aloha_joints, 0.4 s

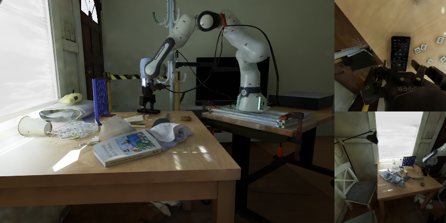R joints -30 42 -19 -105 21 144 7, 427 -473 18, 0 0 -100, 92 38 0, 88. Camera 1162 720 278, -59 -79 -19, -80 60 -1
[-0.517, 0.733, -0.331, -1.830, 0.364, 2.515, 0.123, 1.00]

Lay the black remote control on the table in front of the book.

[-0.517, 0.733, -0.332, -1.830, 0.364, 2.515, 0.124, 0.39]
